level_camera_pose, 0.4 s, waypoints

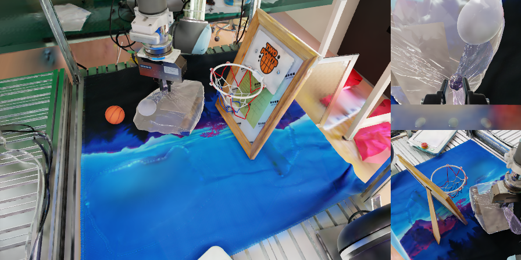R -115 587 718, 0 100 0, -95 0 32, 21. Camera 660, -2 75 67, 100 2 0
R471647430500600500405500532021

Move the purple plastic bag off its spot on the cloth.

R471648430500600501405500532000
